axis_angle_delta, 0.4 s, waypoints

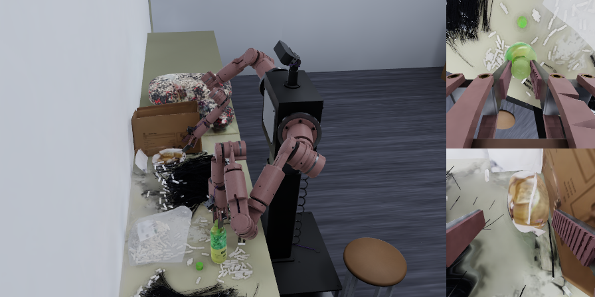R 422 -270 109, 67 -2 -74, -3 -100 0, 81. L 300 398 206, 1 0 -100, 46 -89 0, 25. Camera 401 1561 1343, -8 -82 -56, -99 10 0

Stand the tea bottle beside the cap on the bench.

right position: 0.0 -0.2 -0.8; rotation: -0.19 -0.96 -0.21 3.0; gripper: 8.1
left position: 0.0 0.0 -0.1; rotation: 0.15 0.94 -0.31 0.1; gripper: 1.8
